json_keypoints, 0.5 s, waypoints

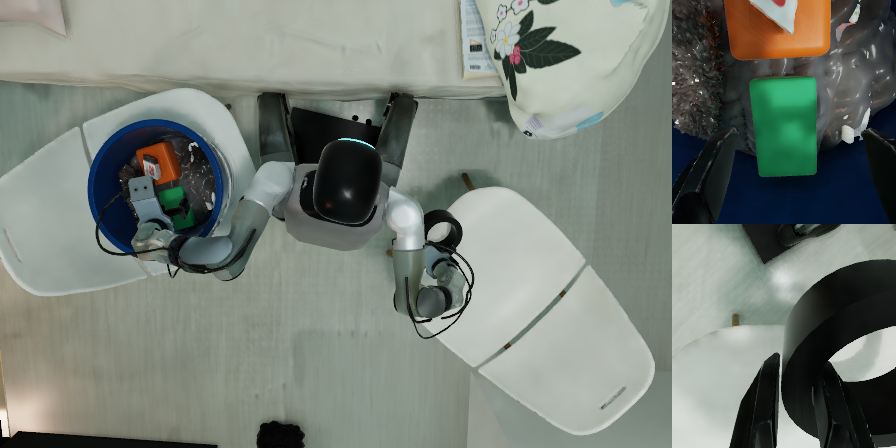R -123 -262 501, 21 24 -95, 86 -50 6, 18. L -125 368 684, 32 10 -94, 43 -90 5, 77. Camera 137 26 1908, -18 -3 -98, 22 -98 -1
{"right": {"points": [-147.8, -291.2, 614.9, -139.2, -252.7, 500.0, -106.7, -271.6, 502.3]}, "left": {"points": [-163.4, 355.4, 797.0, -104.1, 324.2, 686.3, -145.5, 411.8, 681.8]}}

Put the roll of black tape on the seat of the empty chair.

{"right": {"points": [-236.2, -298.9, 604.9, -245.2, -282.0, 486.0, -229.4, -294.2, 484.7]}, "left": {"points": [-179.5, 348.8, 792.1, -126.3, 320.2, 677.4, -174.9, 405.2, 675.5]}}
